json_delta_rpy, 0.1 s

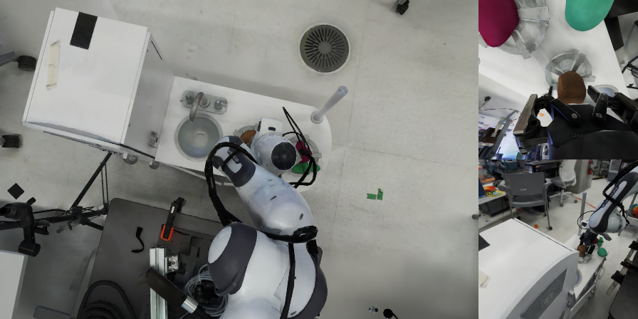R 602 0 56, 16 27 -95, -80 60 3, 83. Camera 434 -4 1351, 8 2 -100, 28 -96 0

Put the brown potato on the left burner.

{"arm": {"position": {"x": 0.0, "y": -0.5, "z": -0.2}, "grip": 0.97}}
